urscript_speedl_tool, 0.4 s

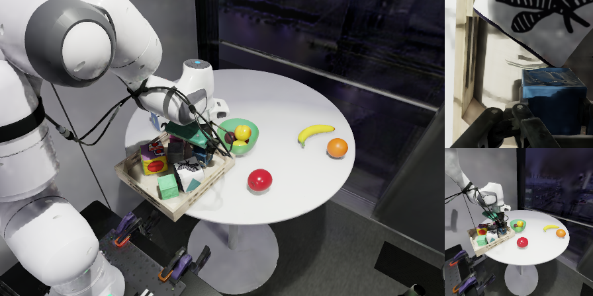R -68 716 696, -2 100 1, -86 -2 50, 45. Camera 773, 0 70 71, 100 0 0

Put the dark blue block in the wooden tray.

speedl(in_tool([0.000, -0.001, 0.009, -0.01, 0.01, 0.01]), a=5)
rq_move(238)
